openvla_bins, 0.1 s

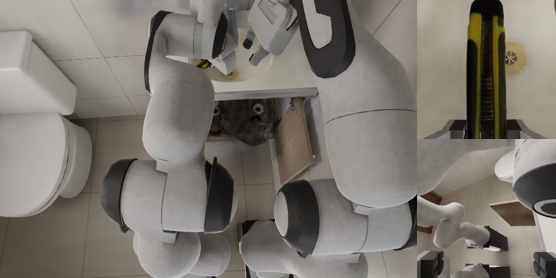R 93 -193 585, -46 70 55, -5 -64 77, 78. L -3 -253 868, 0 34 94, 70 67 -24, 30. Camera 1199, -2 -33 -94

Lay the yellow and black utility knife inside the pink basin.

128 128 128 128 128 128 255 129 129 131 128 128 129 76
